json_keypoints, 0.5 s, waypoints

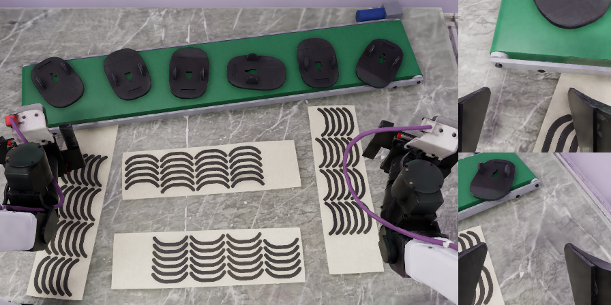R 367 -341 111, 93 -33 -17, -34 -94 1, 86. L 362 348 29, 87 30 -39, 30 -95 -6, 86. Camera 2 -5 863, 39 -1 -92, 3 -100 2
{"right": {"points": [255.4, -301.0, 131.4, 384.6, -291.2, 110.9, 348.8, -391.0, 111.7]}, "left": {"points": [257.3, 312.3, 76.1, 377.5, 297.3, 25.8, 345.8, 398.3, 31.8]}}

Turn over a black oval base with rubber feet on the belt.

{"right": {"points": [333.9, -295.8, 183.6, 456.5, -292.2, 140.7, 418.7, -384.1, 140.0]}}
